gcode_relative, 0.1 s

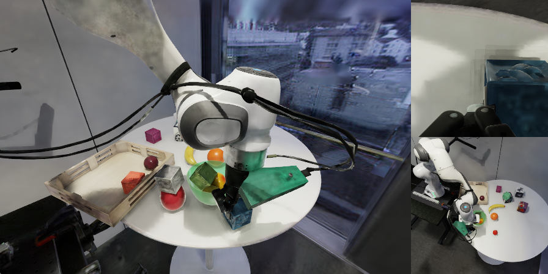R 526 -253 44, 1 1 -100, -94 34 0, 45. Camera 260 -417 429, 60 64 -48, 72 -69 -1

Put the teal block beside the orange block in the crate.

G91 G1 X-0.1 Y0.5 Z18.8 A0.1 B0.0 C0.1 S5.0
